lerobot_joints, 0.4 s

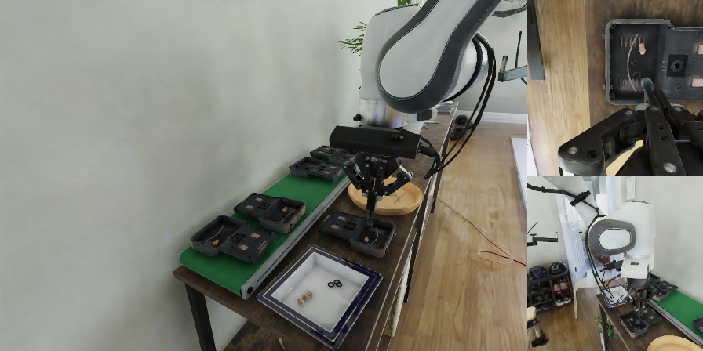R joints 11 16 -18 -135 9 151 74, 509 -70 76, 1 0 -100, 100 0 1, 5. Camera 380 463 390, 55 -73 -42, -82 -57 -7
{"j1.pos": 10.6, "j2.pos": 15.6, "j3.pos": -17.8, "j4.pos": -134.9, "j5.pos": 9.5, "j6.pos": 151.3, "j7.pos": 74.2, "grip.pos": 5}

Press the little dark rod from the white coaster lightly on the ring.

{"j1.pos": 3.0, "j2.pos": 17.3, "j3.pos": -20.9, "j4.pos": -126.2, "j5.pos": 10.0, "j6.pos": 143.2, "j7.pos": 63.6, "grip.pos": 0}
